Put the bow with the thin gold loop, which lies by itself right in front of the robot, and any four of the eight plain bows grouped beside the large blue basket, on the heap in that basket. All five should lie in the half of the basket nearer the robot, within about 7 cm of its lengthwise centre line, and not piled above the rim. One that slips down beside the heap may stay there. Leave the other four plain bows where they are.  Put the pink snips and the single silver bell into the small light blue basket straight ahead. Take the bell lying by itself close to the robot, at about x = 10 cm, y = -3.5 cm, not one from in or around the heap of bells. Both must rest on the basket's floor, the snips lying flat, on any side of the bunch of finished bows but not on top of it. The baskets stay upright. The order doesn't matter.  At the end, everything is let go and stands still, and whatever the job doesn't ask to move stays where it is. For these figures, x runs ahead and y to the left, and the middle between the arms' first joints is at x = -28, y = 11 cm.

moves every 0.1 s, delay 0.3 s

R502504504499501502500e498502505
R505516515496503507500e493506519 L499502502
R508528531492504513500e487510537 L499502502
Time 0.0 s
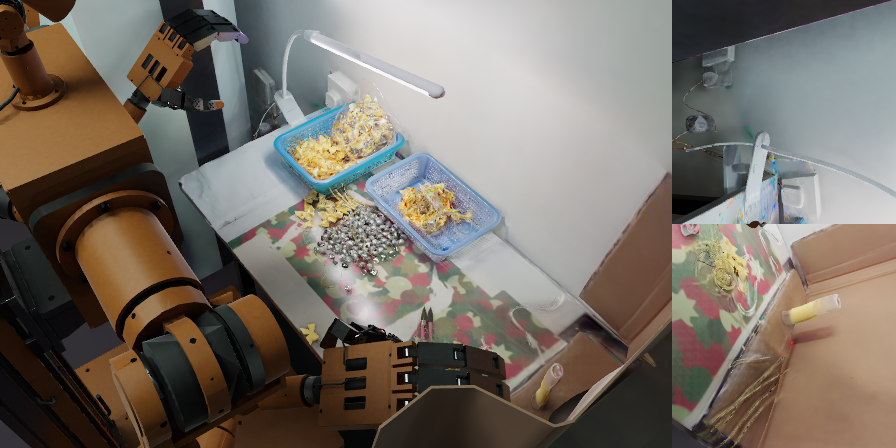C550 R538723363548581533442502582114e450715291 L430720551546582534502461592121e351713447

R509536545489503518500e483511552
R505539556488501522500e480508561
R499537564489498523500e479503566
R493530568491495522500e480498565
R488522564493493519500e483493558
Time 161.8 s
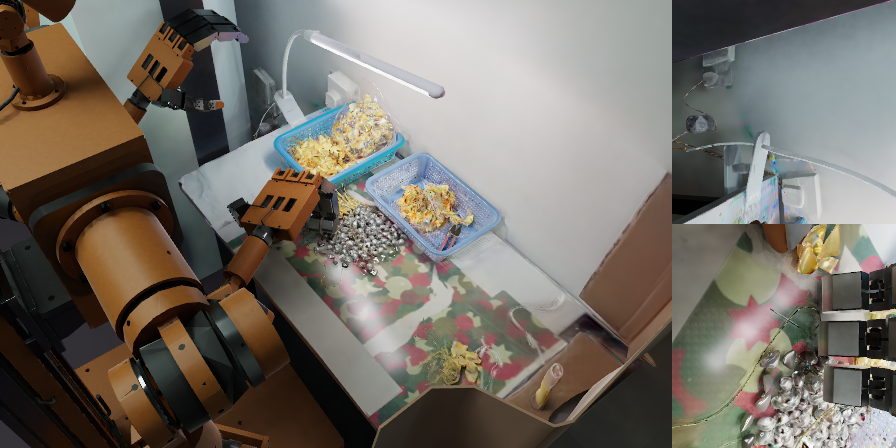C550 R477758466507600493403505477041e445720328 L430721551546582534502461592121e351713447

R500501500500500500492
R500500500500500500492
R500500500500500500492
R500500500500500500492
hold
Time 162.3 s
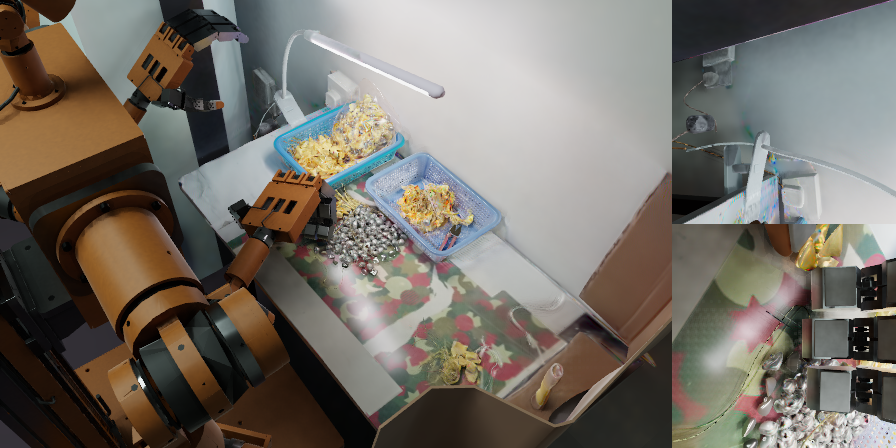C550 R477759466507600493403505477029e445720329 L430721551546582534502461592121e351713447

R500500500500500500495
hold
hold
hold
hold
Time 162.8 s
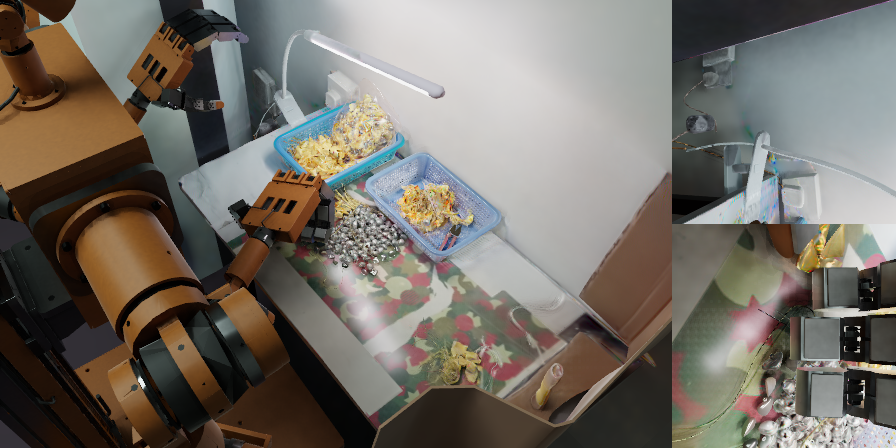C550 R477759466507600493403505477016e445720329 L430721551546582534502461592121e351713447

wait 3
R500494500
R500488500
R500489500
R500489500
R500487500
R499485500
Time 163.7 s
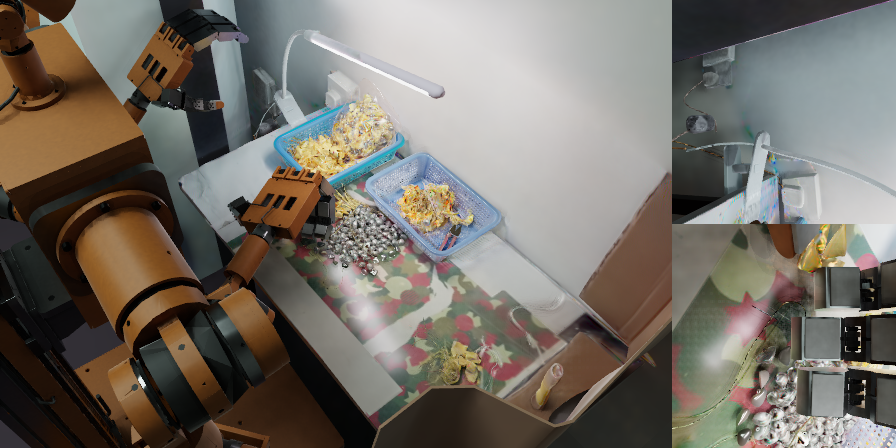C550 R477755466508599493403506476016e444720329 L430721551546582534502461592121e351713447

R499486500
R500486500
R500486500
R499486500
R499489500
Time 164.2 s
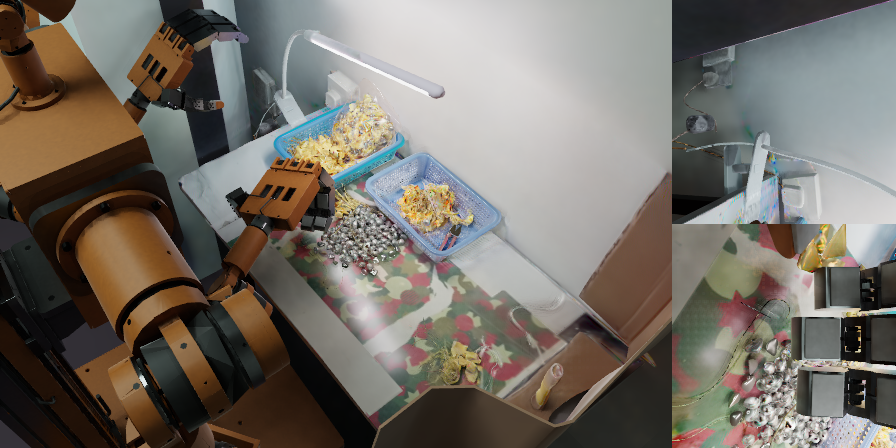C550 R477748466508599493403506476016e440719329 L430721551546582534502461592121e351713447

R500489501
R500487501
R500485500
R500485500
R500486500
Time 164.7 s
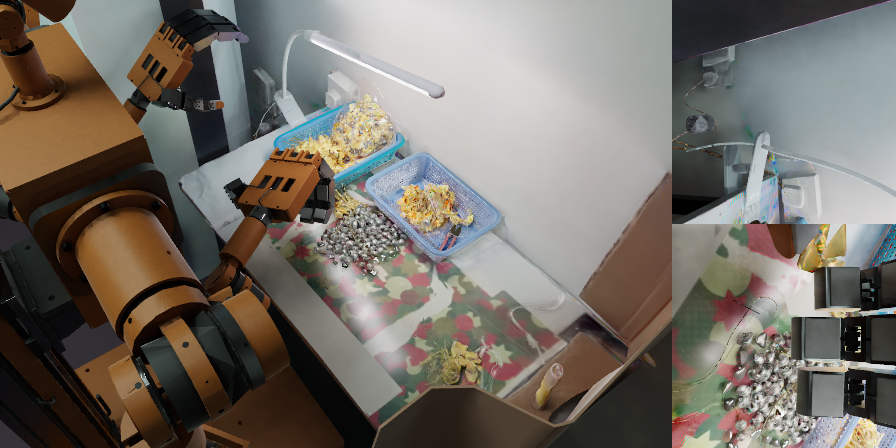C550 R477742466507599493403506476016e436717330 L430721551546582534502461592121e351713447

R499486500
R499485500
R500489500
R500495500
hold
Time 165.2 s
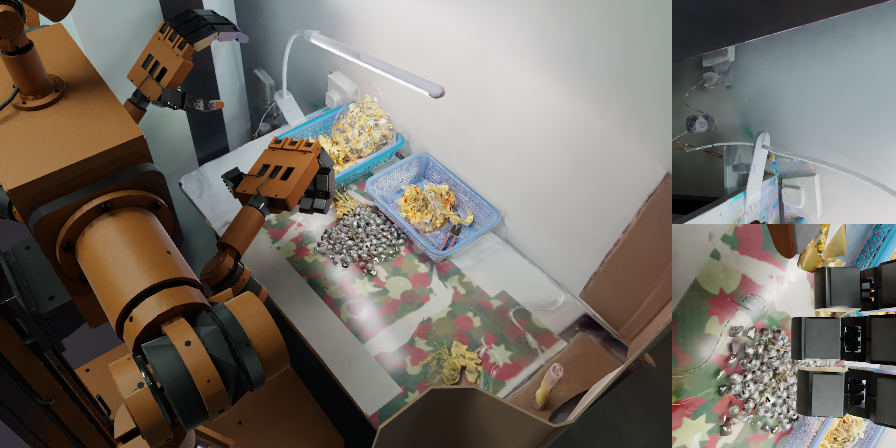C550 R477734466507599493403506476016e432715331 L430721551546582534502461592121e351713447

hold
hold
R498500505501499501500e504502502
R492498516502496502500e513505508
R486497530504493502500e523508516
R480496541506491503500e534509523
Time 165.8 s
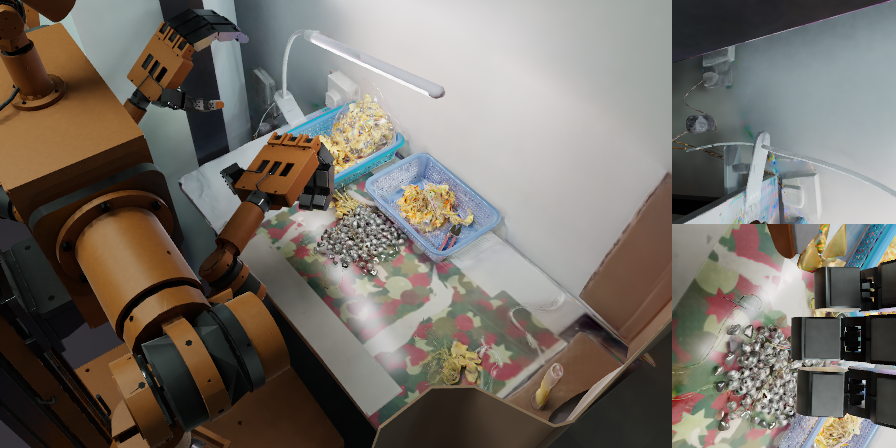C550 R476733466507600493403505476016e433715334 L430721551546582534502461592121e351713447

R479497547505489503500e542508530
R481499549504488503500e548504536
R486502549503487502500e553499539
R497505547501488500500e556493540
R511507542499491497500e555486540
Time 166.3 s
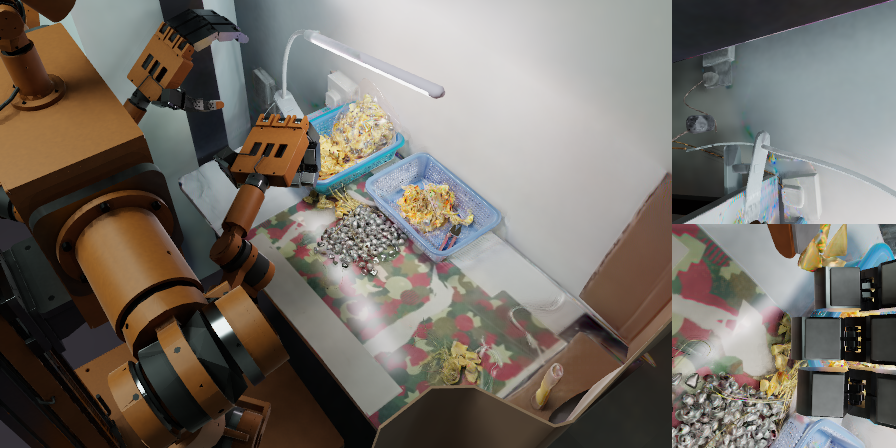C550 R466733487500600502409501460016e450717345 L430721551546582534502461592121e351713447

R523506538499494497500e553481538
R533504534499496497500e549477535
R540500529498498496500e542475530
R540496523498499496500e534476524
R533494517e525481517
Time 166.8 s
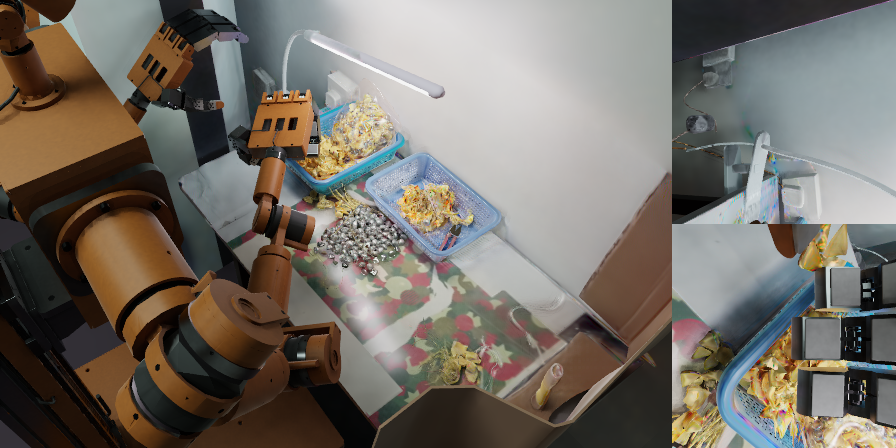C550 R472737509499600501416500446016e477711363 L430721551546582534502461592121e351713447

R523496510500501497500e514488510
R510499503e504496504
R499499501
hold
hold
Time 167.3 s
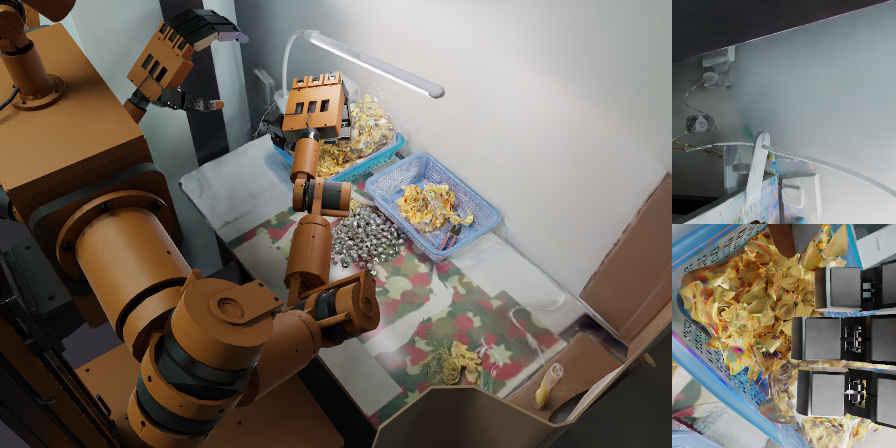C550 R487735516504600500416503446016e490703372 L430721551546582534502461592121e351713447

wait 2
R501506501
R502511502
R502512502
R501505502500499500525
R499501501500499500525
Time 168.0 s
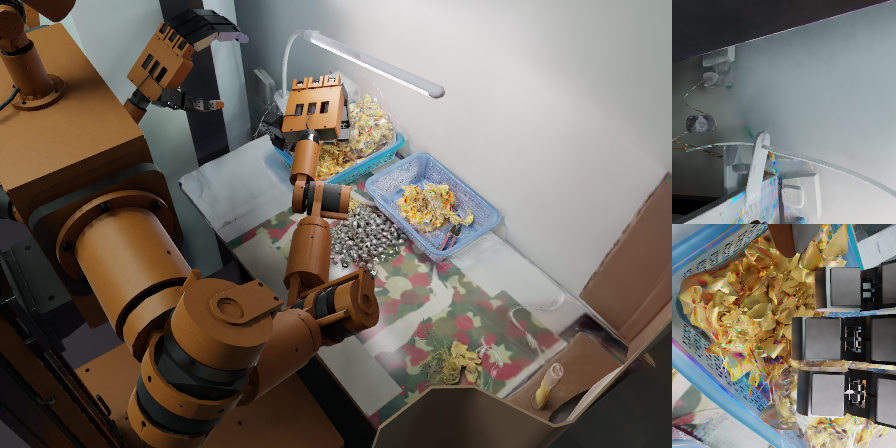C550 R487738516504600499416503446016e490702373 L430721551546582534502461592121e351713447

R500500500500500500507
hold
hold
hold
hold
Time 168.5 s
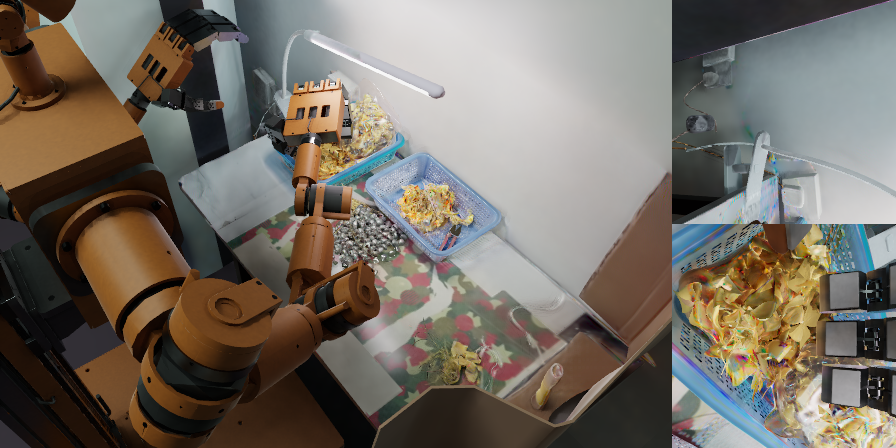C550 R487739517504600499416503446041e491702374 L430721551546582534502461592121e351713447

hold
R500494500
R500487500
R500485500
R500488500
R499490497500500500520
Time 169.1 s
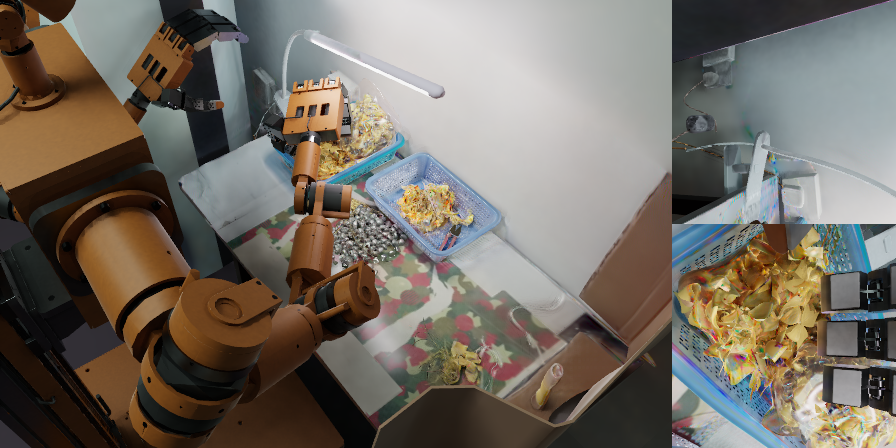C550 R487736517504600500416504446040e491702373 L430721551546582534502461592121e351713447

R497489494500500500520
R497489492500500500506
R497489492
R497489492
R496489492
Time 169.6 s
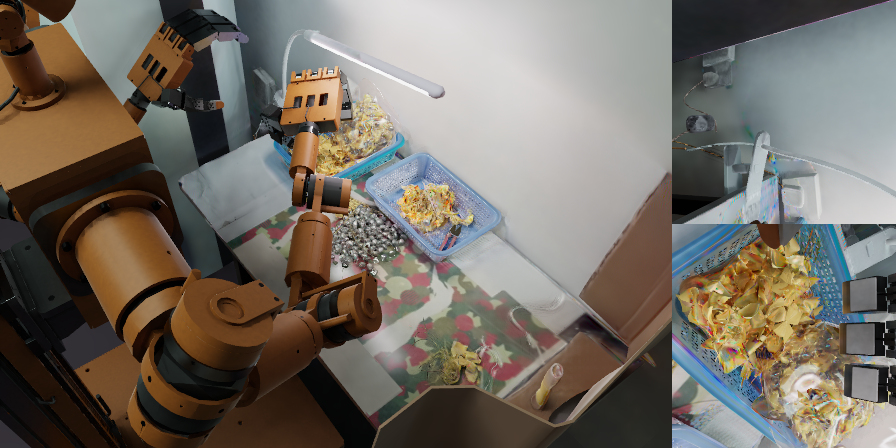C550 R486729515504600500416504445060e490703371 L430721551546582534502461592121e351713447

R496490492
R497493495
R499497498
hold
hold
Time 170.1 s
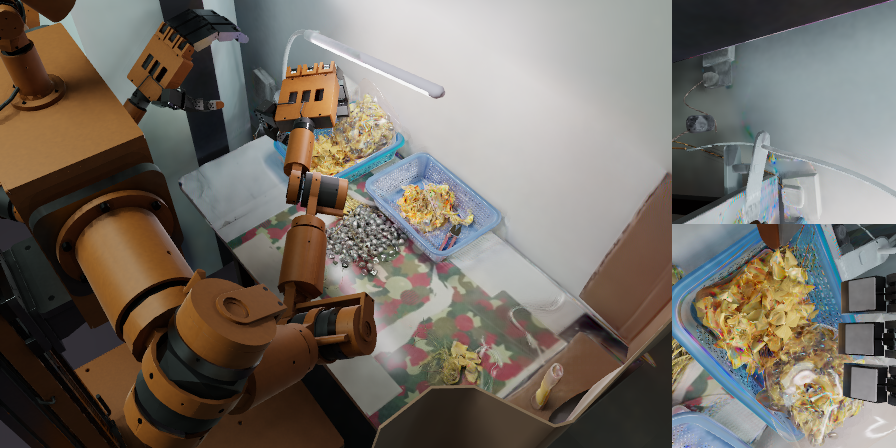C550 R484724512504600500416503445061e488706368 L430721551546582534502461592121e351713447

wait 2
R497502496e496503497
R487505487500500501500e485511488
R478507476501501502500e472520477
R475508466501503503500e461525466
R482507458500506502500e454524460
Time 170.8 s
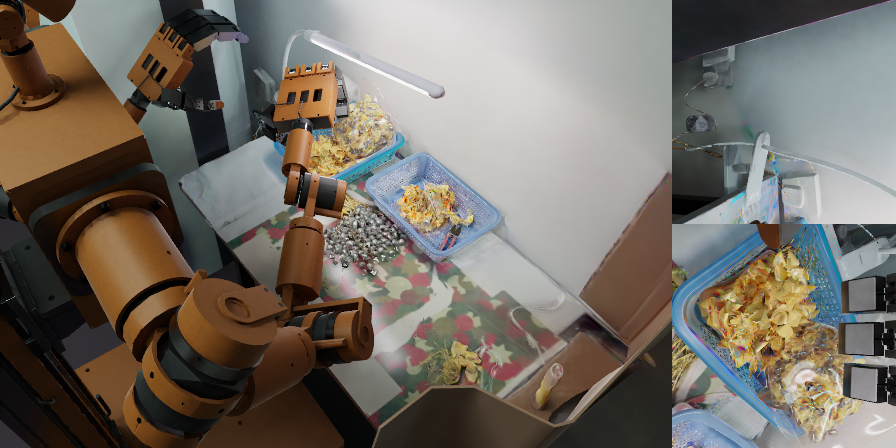C550 R482725509505600500416504446061e483709364 L430721551546582534502461592121e351713447

R492507453500508500500e452519457
R502507454499509498500e454513459
R505506461498509499500e462507467
R505504475498506499500e477503480
R504503489499502498500e491501492
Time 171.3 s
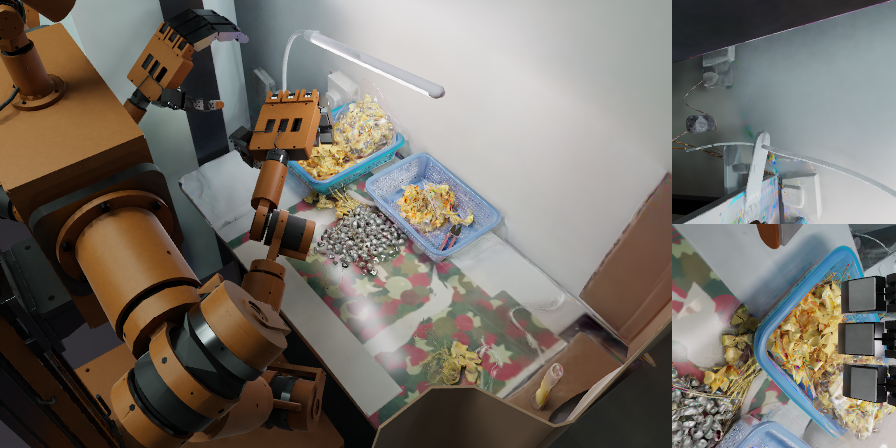C550 R474727488503600501411503455061e464719349 L430721551546582534502461592121e351713447

R500501497
hold
hold
hold
hold
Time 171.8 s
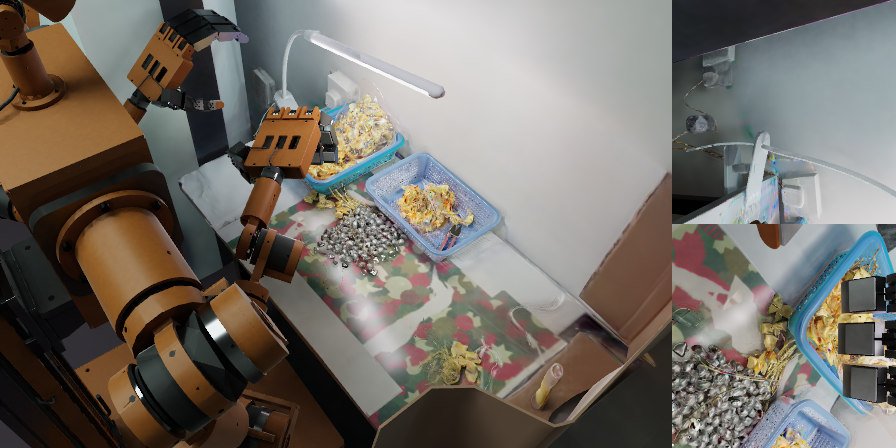C550 R475729482505600499409504459061e455720341 L430721551546582534502461592121e351713447

hold
hold
hold
hold
hold
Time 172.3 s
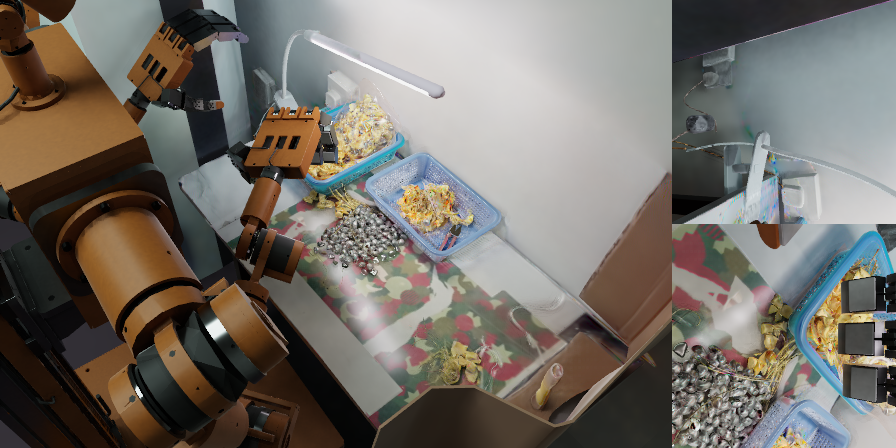C550 R475729482505600499409504459061e455720341 L430721551546582534502461592121e351713447

hold
hold
hold
hold
hold
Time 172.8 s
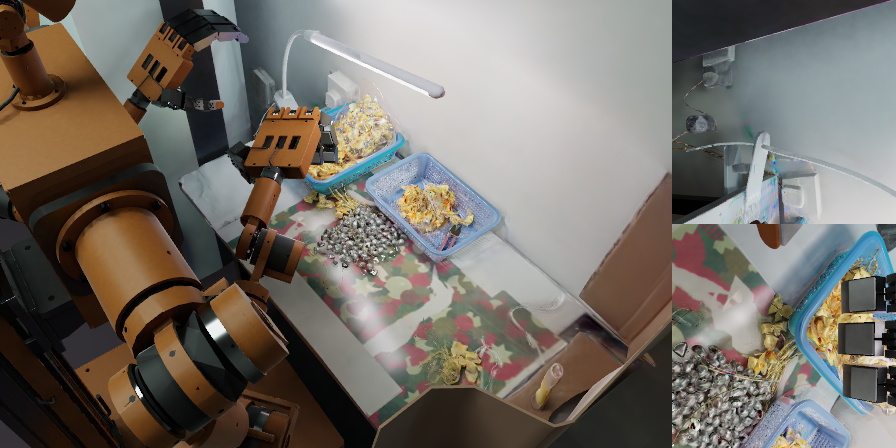C550 R475729482505600499409504459061e455720341 L430721551546582534502461592121e351713447

done
